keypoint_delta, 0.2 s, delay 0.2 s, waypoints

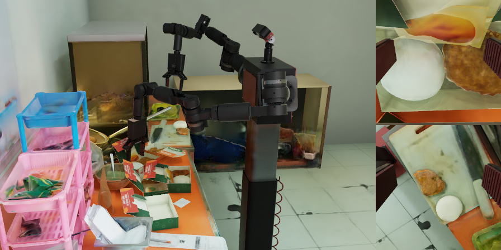R -84 570 2134, -9 98 -19, -88 0 47, 83. L -263 802 1704, -10 99 5, 60 3 80, 86. Camera 859, 0 34 94, 100 0 0

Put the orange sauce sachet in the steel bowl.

R500500500504500498496500502 L500503499497498499503500506
